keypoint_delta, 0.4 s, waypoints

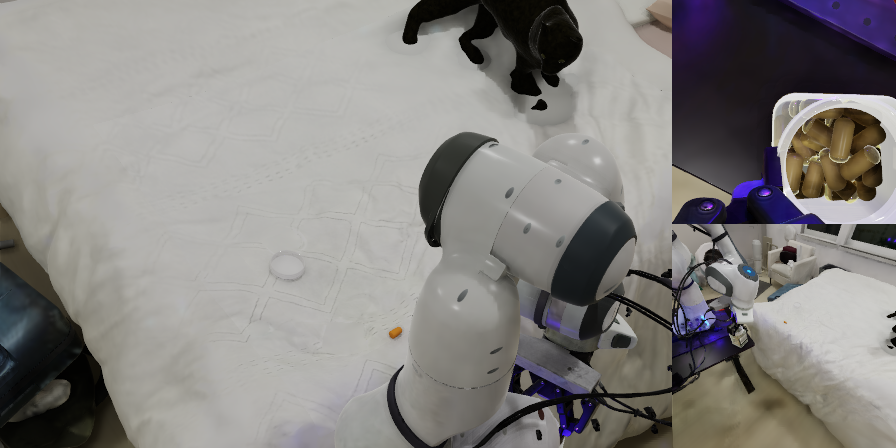R 300 1283 943, -19 94 -28, -80 1 59, 62. Camera 1454, 0 68 74, 100 0 0

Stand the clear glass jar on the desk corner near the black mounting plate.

R500500500521500485479500515
